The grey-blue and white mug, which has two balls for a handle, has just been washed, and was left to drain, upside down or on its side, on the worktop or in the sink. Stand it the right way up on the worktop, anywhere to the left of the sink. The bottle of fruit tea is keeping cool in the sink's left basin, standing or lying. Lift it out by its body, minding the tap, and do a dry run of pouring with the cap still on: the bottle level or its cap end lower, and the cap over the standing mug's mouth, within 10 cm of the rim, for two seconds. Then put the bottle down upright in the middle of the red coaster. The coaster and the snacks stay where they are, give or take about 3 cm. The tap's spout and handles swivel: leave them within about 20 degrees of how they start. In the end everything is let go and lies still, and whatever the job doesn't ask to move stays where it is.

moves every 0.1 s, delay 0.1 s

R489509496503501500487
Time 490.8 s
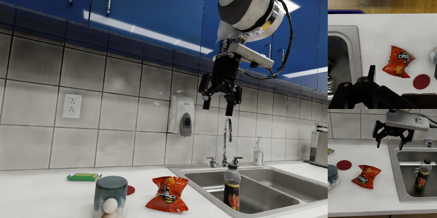C497 R540497375488599497409488460087e608416274

R478518492505502500487
R469526488507503500489
R464530485508503500486
R464531485509504501487
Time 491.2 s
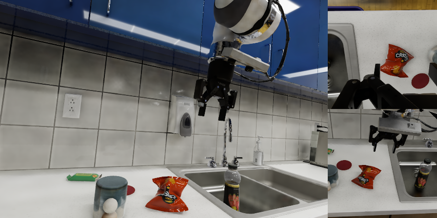C497 R533503372489599502409490460072e608416273

R465530486509504501489
R466530487509504501494
R467529488509504501495
R468529489509504501495
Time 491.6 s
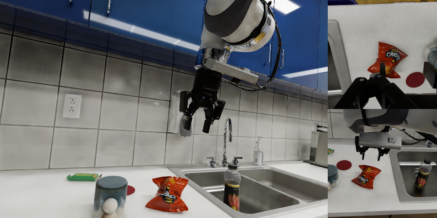C497 R523511368487599509408492462058e606416273

R468529490509504500500
R467530490510504500500
R466530490510504500500
R465530489509504501500
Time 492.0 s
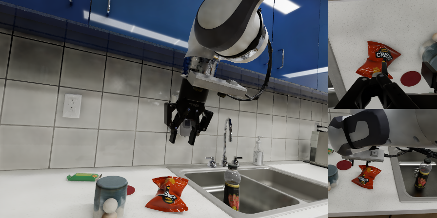C497 R511520363487597520407495465055e601415275

R466530490509504501500
R467529492509504501500
R467530493509504501500
R465530493509504502500
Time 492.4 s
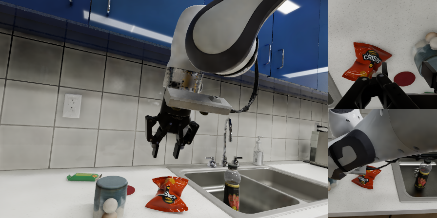C497 R501529359488595529405498467055e595415280

R464530492508504502500
R462529492507503502500
R459527493507503503500
R458525494506503504500
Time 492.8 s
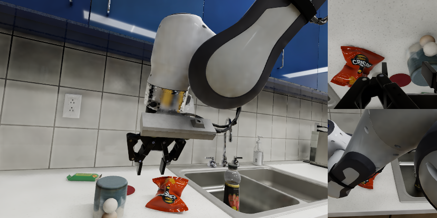C497 R494538355489592538405501470055e589416286

R466518497504503504500
R470516499502503503500
R474513501503503501500
R476511501504503501500
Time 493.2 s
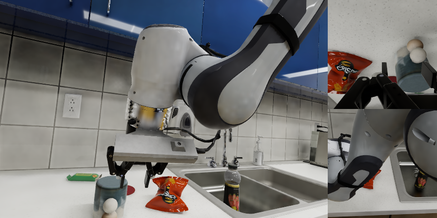C497 R485544353487590542404499471055e583418298

R478509499504503501500
R481508499503502501500
R484506500503502500500
R486504501503502500500
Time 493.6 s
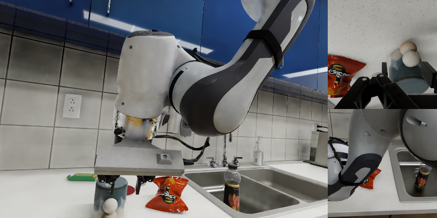C497 R481548351487588545404499473055e580420305

R487504502503502500500
R487503502503501500500
R488503503503501500500
R491502504503501500500
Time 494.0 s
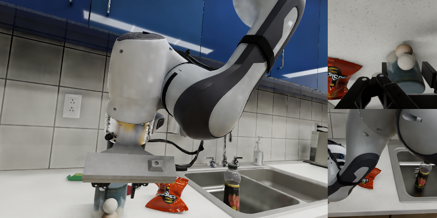C497 R478550350487588546404500474055e578421308

R493500505
R495499506
R496498506
R496497506
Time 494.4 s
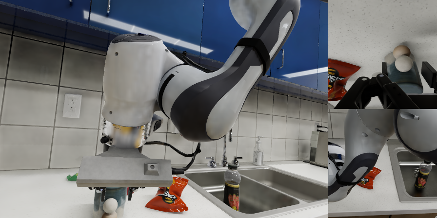C497 R477551350487588546403500474055e577422309

R496497506
R496498504
R497499503
hold
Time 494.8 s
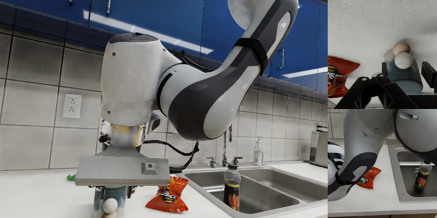C497 R476550351487587548403500474055e576422309

hold
hold
hold
hold
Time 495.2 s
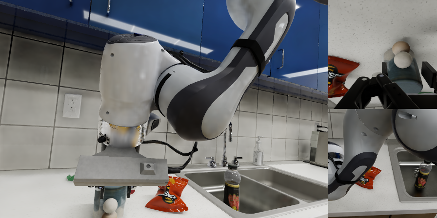C497 R476550351487587548403500474055e576423311

hold
R498513506
R495525512
R493529513
R491532512
R490530511498499500500
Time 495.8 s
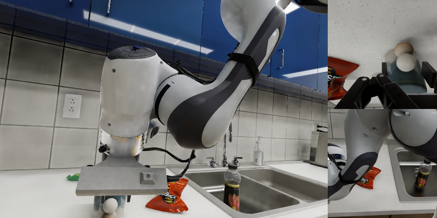C497 R475555355487586549403501474055e574425314

R490525510
R491521508
R492517506
R494511503
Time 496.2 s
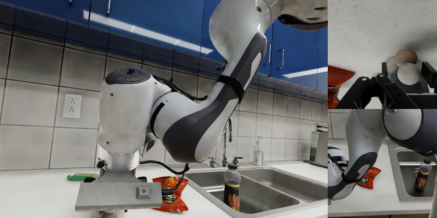C497 R474563358487587548404501473055e570430321

R495508503
R496507503
R496507504
R497508504
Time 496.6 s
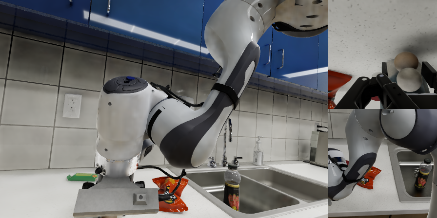C497 R473566359487587548404501473055e568432324

R497509504
R497506502
R497504501
R497501499
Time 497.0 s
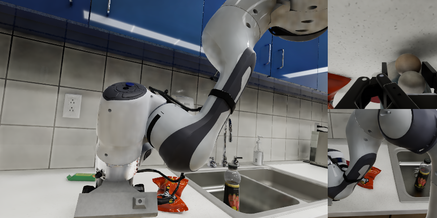C497 R472568361487587548404501473055e567433325

R498500499
hold
R499499499500500501460
R499500499500500501460
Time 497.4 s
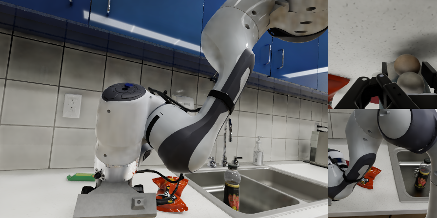C497 R472568360487587548404500473053e567434325

R500500499500500500460
R500500500500500500460
R501500500500500500461
R500500500499500500461
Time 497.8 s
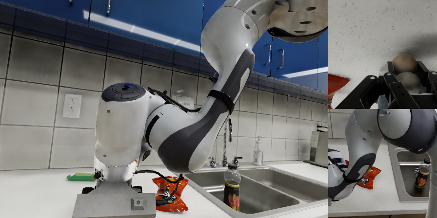C497 R472568360487587548404500473039e567434325

R500500500499500500461
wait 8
R500486498498500501490
R500473498497500501490
R500467496491502504490
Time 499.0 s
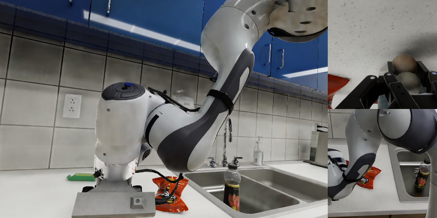C497 R471567360487587547403499474039e567433325

R500462495486504506490
R502462495483505507490
R505465495482506507490
R508470493481506507490
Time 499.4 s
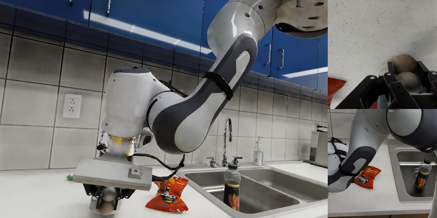C497 R469559359482594529402487482039e573431326

R508473491480506507490
R508476490479506506490
R508478490479506505490
R507481490478506505490
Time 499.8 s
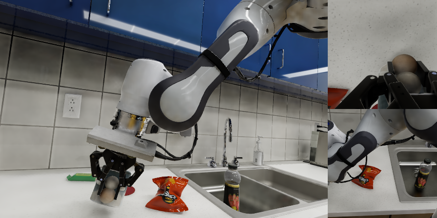C497 R469552359476597508403476495039e581429328

R506485489477506504490
R505487489476506503490
R502487489475506503490
R499485490474506502490
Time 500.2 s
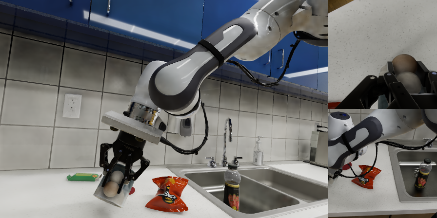C497 R471550358472595491404472507039e587431333

R497482490473505502490
R495480490472505502490
R495479490472505502490
R495478490472505502490
